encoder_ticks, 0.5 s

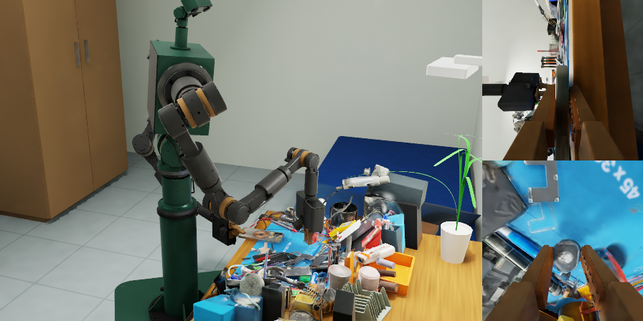R joints 122 -106 62 78 -1 -109 28, 408 -233 41, -1 0 -100, -7 100 0, 20. L joints -63 -113 116 -59 69 -46 75, 213 -89 10, 43 -90 0, 0 0 -100, 8. Base. Head -30 60. Camera -167 -1791 922, 20 92 -34, 98 -22 0
3435,837,2753,2940,2038,803,2366,20,1331,763,3369,1378,2828,1528,2900,8,0,0,2048,1708,2729

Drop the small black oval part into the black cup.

3442,830,2753,2965,2037,772,2368,8,1331,763,3369,1378,2828,1528,2900,0,0,0,2048,1709,2729
